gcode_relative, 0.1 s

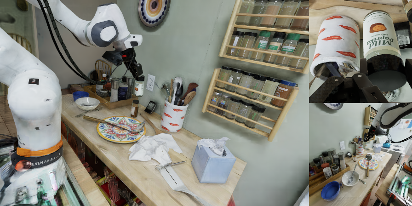R 450 114 301, 55 -5 -83, 10 99 1, 46. Camera -86 -517 503, 69 62 -37, 71 -68 18

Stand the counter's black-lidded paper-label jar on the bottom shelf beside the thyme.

G91 G1 X1.9 Y-13.9 Z4.2 A0.0 B-0.5 C-0.1 S19.7
